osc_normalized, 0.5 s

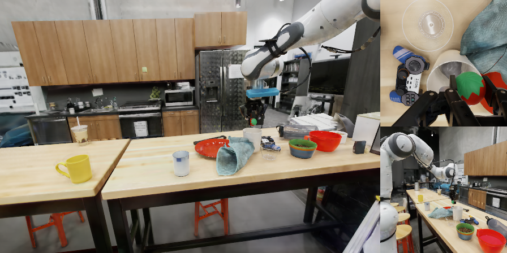R 546 -130 172, -2 -2 -100, 56 83 -3, 38. Camera 33 623 421, 78 -55 -28, -59 -81 -5

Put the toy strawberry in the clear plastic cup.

[-0.291, -0.088, -0.388, 0.003, -0.003, 0.043, 0.67]
